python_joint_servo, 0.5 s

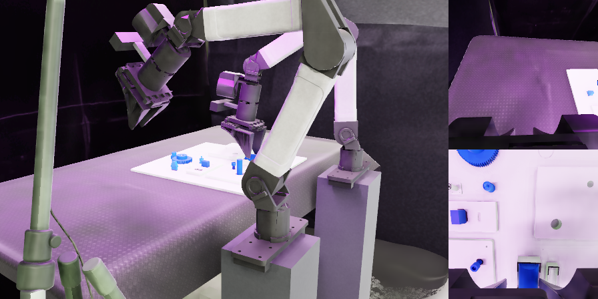R joints 19 94 60 -46 1 18, 258 -151 48, 17 4 -99, 1 -100 -3, 49. L joints 5 65 60 -36 4 3, 311 266 199, 75 -1 -67, 0 -100 1, 28. Camera -328 951 382, 51 -82 -25, -85 -53 0
right.servo_j([0.337, 1.642, 1.051, -0.807, 0.024, 0.320])
right.gripper.move(0.049)
left.servo_j([0.080, 1.141, 1.040, -0.629, 0.069, 0.047])
left.gripper.move(0.028)

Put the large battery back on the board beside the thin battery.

right.servo_j([0.331, 1.658, 1.024, -0.800, 0.046, 0.329])
right.gripper.move(0.051)
left.gripper.move(0.027)
